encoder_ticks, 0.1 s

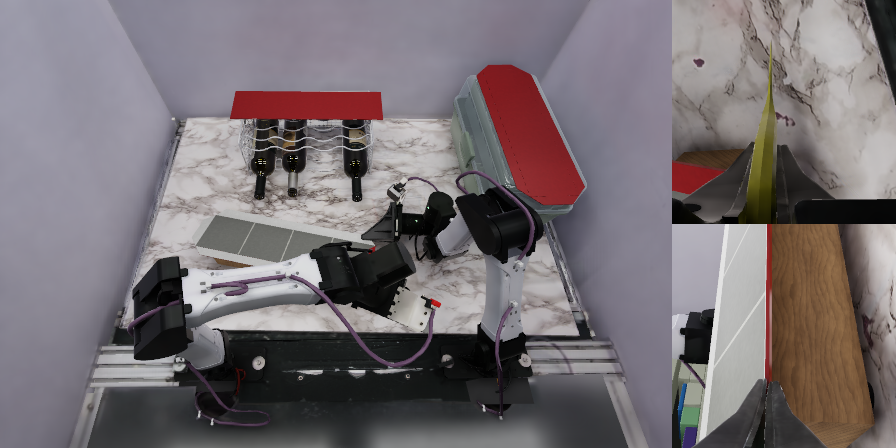R joints 16 125 41 79 -67 73, 299 -41 70, 11 99 -4, 21 -6 -98, 2. L joints -74 91 73 -41 7 42, 114 -55 134, 3 -51 -86, -88 39 -26, 7. Camera -110 43 852, 49 -1 -87, -1 -100 0
2231,3468,2509,2951,1281,2873,2,1205,3088,2875,1582,2126,2524,7

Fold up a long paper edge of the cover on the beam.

2232,3470,2508,2951,1279,2874,0,1199,3058,2889,1541,2101,2519,0
